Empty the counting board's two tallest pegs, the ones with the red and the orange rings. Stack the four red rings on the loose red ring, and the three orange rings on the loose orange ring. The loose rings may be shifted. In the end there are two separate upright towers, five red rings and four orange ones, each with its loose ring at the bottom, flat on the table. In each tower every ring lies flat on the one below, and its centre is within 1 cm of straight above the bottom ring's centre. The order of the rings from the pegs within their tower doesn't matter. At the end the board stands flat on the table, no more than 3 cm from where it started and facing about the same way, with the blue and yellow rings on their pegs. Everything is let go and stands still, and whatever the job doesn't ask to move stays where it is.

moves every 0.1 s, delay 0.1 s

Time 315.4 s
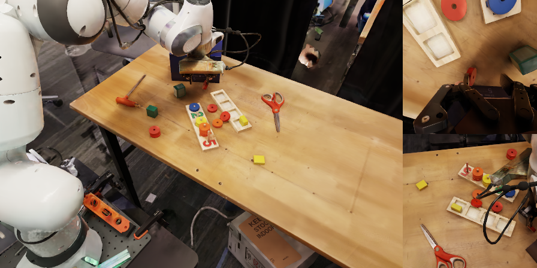C549 R499670459501598520400501502055e438553360

R482499496
R482500495
R485500495
R489500494
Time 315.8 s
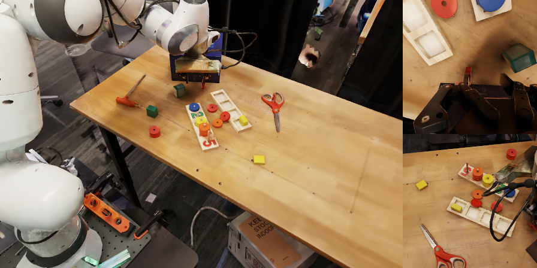C549 R494669460500598519400500502055e437552359

R493499493
R495498493
R498493494
R500488494
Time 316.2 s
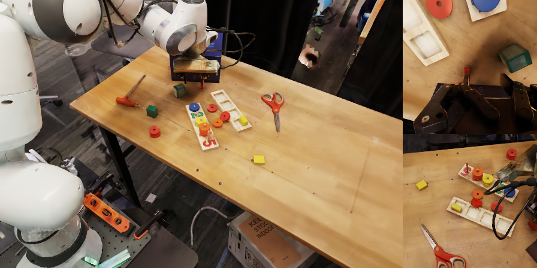C549 R494669459500598519400500502055e436552359

R507485494
R513481494
R515481494
R517481495
R517482497
R516483498
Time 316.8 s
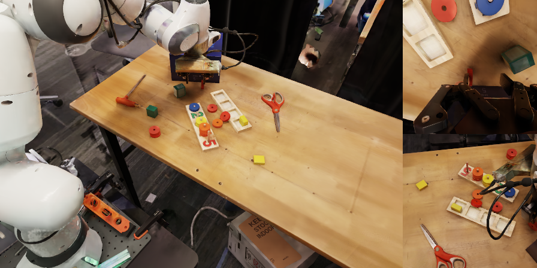C549 R496669458500598519400499504055e437552359

R513484499
R511485500499497500500
R509486500499497500500
R509486500499497500500
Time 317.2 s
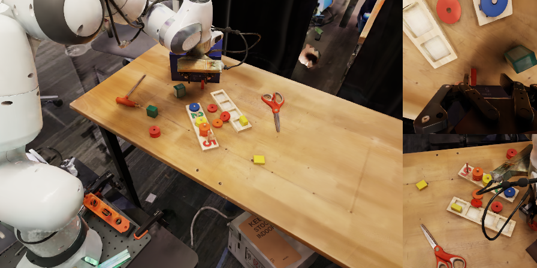C549 R498668458500598519400499505055e438552358

R509486500499497500500
R509486500499497500500
R508488500499497499500
R506491500
R502495499
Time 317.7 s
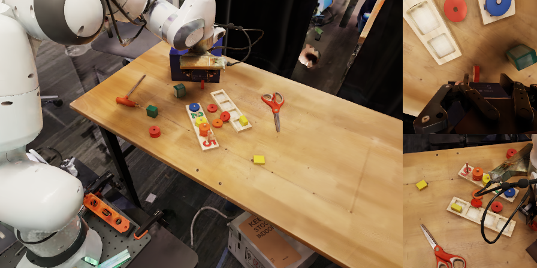C549 R500665458500598518400499502055e438552358

R499498499
R498500499
R498500499
R498500499
R498500499
R498500499
R498500499
R498500499
R498500499
R498501499
R498507501503501500494
R499513502506502500494
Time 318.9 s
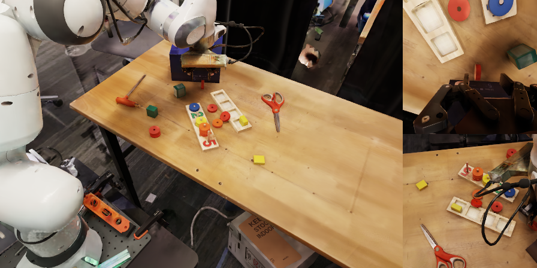C549 R500665458500598518400499501054e438552358

R500516505509503500500
R501518507512504500500
R502514506510504500500
R503510505507503500500
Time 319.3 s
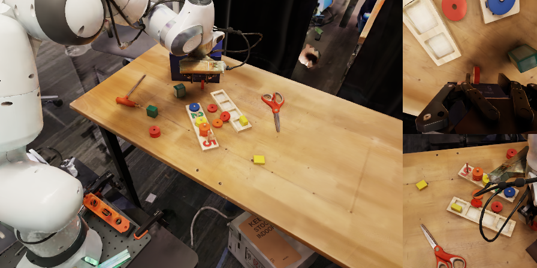C549 R499669458501597524400500503049e438552358

R502505504505502500500
R500502505504502501500
R495502505504502501500
R492501505504502501500
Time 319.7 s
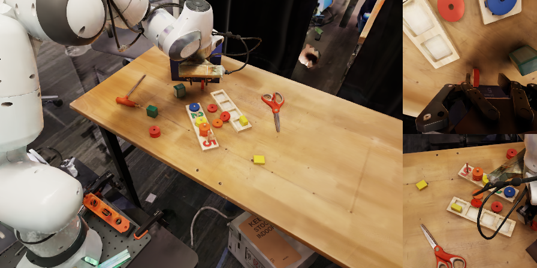C549 R498670458501597525400500504049e438552358

R493501504504502500500
R492500504504502500500
R492500503503502500500
R491500503503503500500
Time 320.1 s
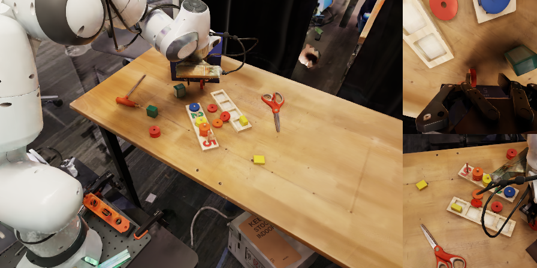C549 R496671459500597525400499503049e438552358

R494499503503503500500
R494499503503503500500
R493499503503504500500
R494500503503504500500
